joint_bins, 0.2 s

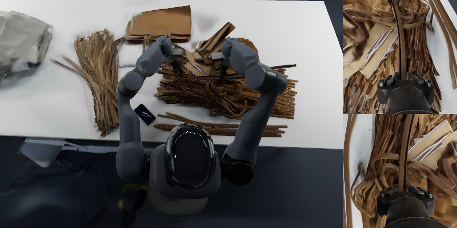R joints -121 -73 49 63 62 -9 -60, 605 -278 172, 0 -8 -100, 100 2 0, 24. L joints -35 -82 89 -37 -51 6 72, 635 -12 149, -9 -38 -92, -97 24 -1, 22. Camera -22 38 1215, 33 2 -95, 1 -100 -2

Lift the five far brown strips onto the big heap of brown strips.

124 130 133 124 123 127 127 0 131 125 128 135 128 126 129 0
